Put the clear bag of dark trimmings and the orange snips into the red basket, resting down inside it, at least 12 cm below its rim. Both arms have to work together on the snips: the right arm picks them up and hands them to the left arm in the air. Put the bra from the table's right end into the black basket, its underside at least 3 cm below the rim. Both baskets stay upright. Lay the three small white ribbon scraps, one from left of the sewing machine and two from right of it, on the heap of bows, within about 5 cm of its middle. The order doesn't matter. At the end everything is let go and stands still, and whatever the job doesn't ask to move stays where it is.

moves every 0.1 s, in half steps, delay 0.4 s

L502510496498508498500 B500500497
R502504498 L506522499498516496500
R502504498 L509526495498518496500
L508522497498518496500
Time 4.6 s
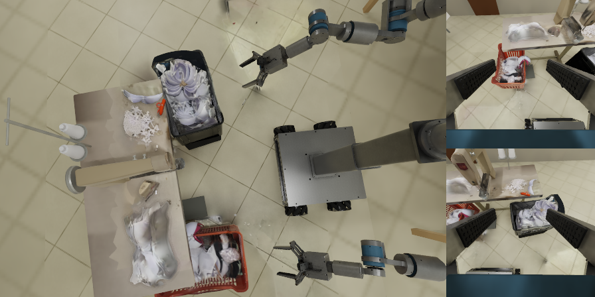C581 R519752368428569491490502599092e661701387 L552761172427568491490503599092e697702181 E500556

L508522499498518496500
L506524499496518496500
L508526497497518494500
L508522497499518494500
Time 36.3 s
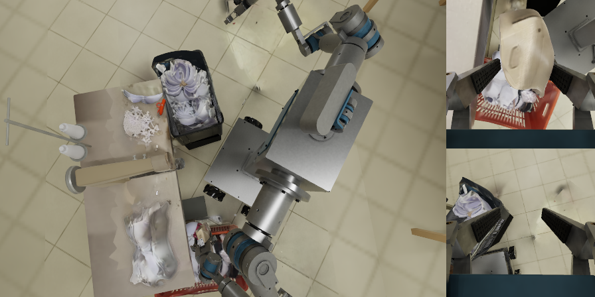C581 R511796476464589529568504573079e597747403 L473848180489596526591499542078e541715133 E500556

R508512507 L503518477500494500490
R506506506 L501512486
R507508505 L503512485500496500490
R508510507499502498500 L503516480500494500490
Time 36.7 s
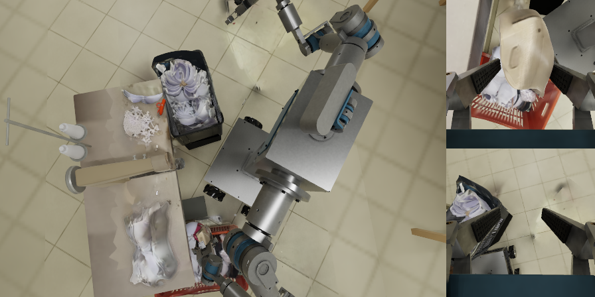C581 R513798477465589528569504573079e597747403 L474851176488596525589499546078e543715133 E500556

R508512507 L503518477499492498490
R510514506498500497500 L503518477499492498490
R507508505 L501512486
R506506506 L503512485498496501490
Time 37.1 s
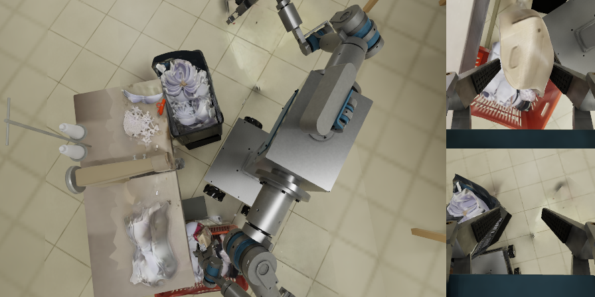C581 R514799479466590528569504572079e597747403 L475853173487596525587499549078e543715133 E500556

R507510505497502499500 L503516480499494503490e508506507
R508512507 L503518477500494500490
R509512509499502498500 L503518477500494500490
R507508505 L503512485
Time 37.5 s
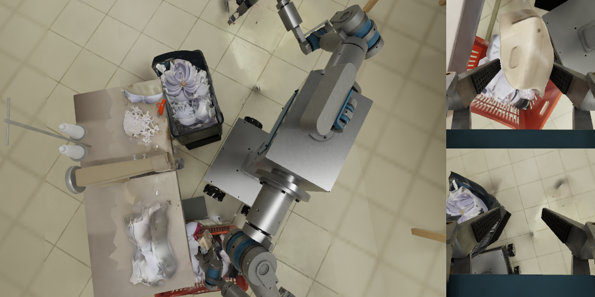C581 R516801480468591527570503571079e597746404 L476857168487596524585499553078e543715134 E500556

R506508503 L501512486500494500490
R507510505499502498500 L503516480500492500490
R508512507 L503518477500494500490
R509512509499500498500 L503518477500494500490
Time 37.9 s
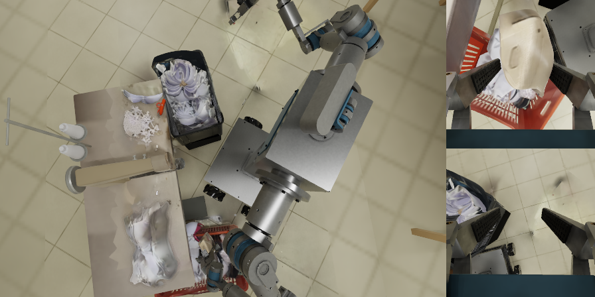C581 R518804481469591526571504570079e598746405 L477860163485596523582499557078e543716134 E500556

R507508505 L501512486
R507508505499502498500 L501512486500496500490
R508510507 L503516480500494500490
R508510507497502499500 L503518477500492500490
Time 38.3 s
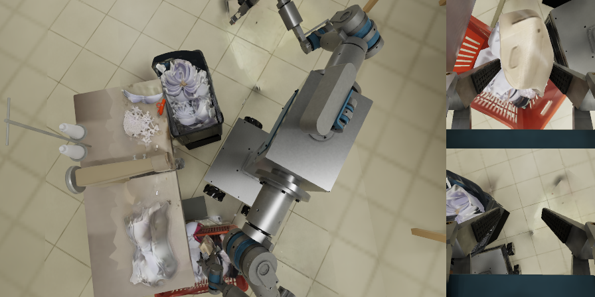C581 R519805482470592526572503570079e598746405 L478863160484596522580499560078e543716134 E500556

R508510507 L504518479500492500490
R506508506499500498500 L501512486
R506508506 L501512486498496501490
R507510505499502498500 L503516480498494501490
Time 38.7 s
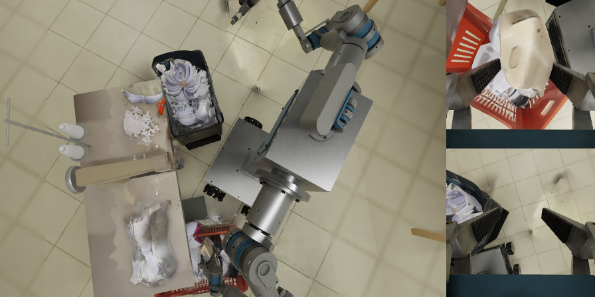C581 R521807483471592526572503569079e598745406 L478866155483596521577499564078e541717134 E500556

R510512506 L502518478500494500490
R508512507498502497500 L503520480500492500490
R506508506 L499514487
R506506506 L500514488500496500490
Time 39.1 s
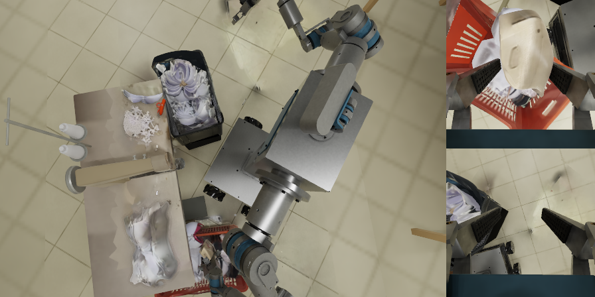C581 R523809485472593525573503568079e598745407 L479869151482596520575500567078e540718134 E500556

R508510507 L502518483500494500490
R510512506499502498500 L501520481500492500490
R510510506 L501522481500492500490
R506506506 L499516487
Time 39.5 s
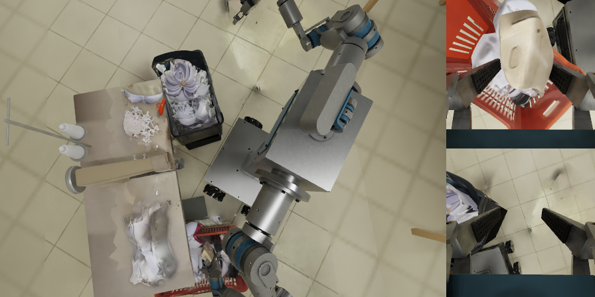C581 R524811486474593525574503567079e598744407 L479872148481596519572500569078e539719135 E500556

R506508506499500498500 L499516489500494500490
R508512507 L499520487500494500490
R508510507497502499500 L500522484500494500490
R508510507 L497524483500492500490
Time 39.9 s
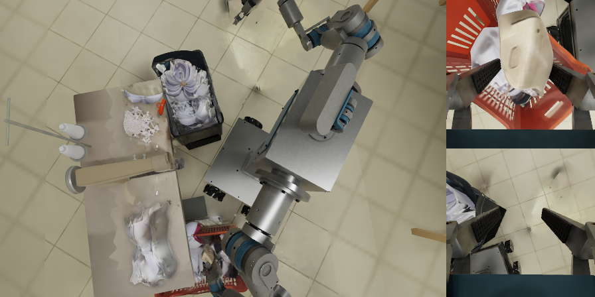C581 R526813487475594524574502567079e598744408 L480876144481596518569500573078e537722136 E500556

R506508506 L499516489500494500490
R507508505499500498500 L498516492
R508510507498502497500 L500522488
R508510507 L498526488
